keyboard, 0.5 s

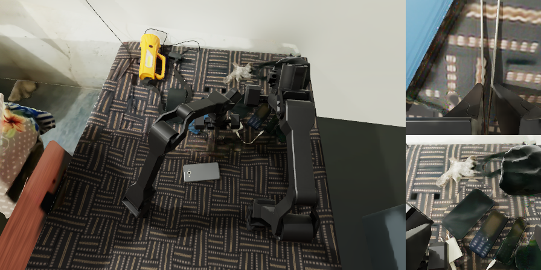R 235 583 490, 6 64 76, 100 2 -9, 86. L 78 869 534, 1 98 20, 100 -1 1, 8. Camera 897, 2 87 50, 100 -2 0

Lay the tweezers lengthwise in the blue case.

L> a1 r15 s2 x8
